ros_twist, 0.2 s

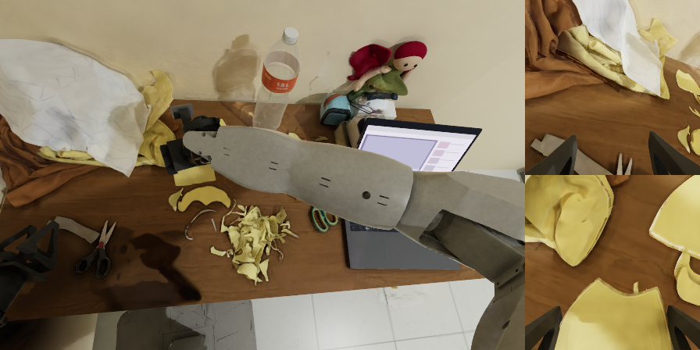R 553 -80 101, 30 22 -93, 28 -95 -13, 83. L 399 203 133, 90 -21 -38, -6 -92 38, 56. Camera 274 -135 693, 33 -19 -92, -13 -98 15

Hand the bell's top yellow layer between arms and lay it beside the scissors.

right_twist: {linear: {x: -0.116, y: 0.085, z: 0.041}, angular: {x: 0.19, y: -0.08, z: 0.31}}
right_gripper: {position: 0.078}
left_twist: {linear: {x: -0.050, y: -0.048, z: -0.002}, angular: {x: -0.41, y: 0.06, z: -0.11}}
left_gripper: {position: 0.047}
